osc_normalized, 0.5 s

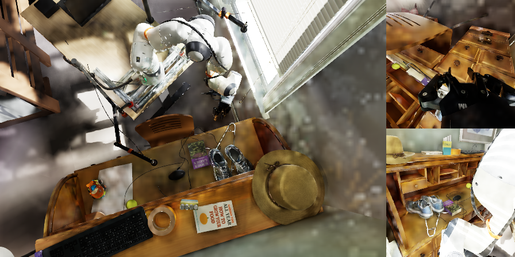R 497 106 129, 26 -63 -73, 43 75 -50, 55. Camera 615 -272 1642, -13 13 -98, 72 69 0

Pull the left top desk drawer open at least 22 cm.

[0.120, -0.209, -0.240, 0.000, 0.000, 0.000, -0.24]
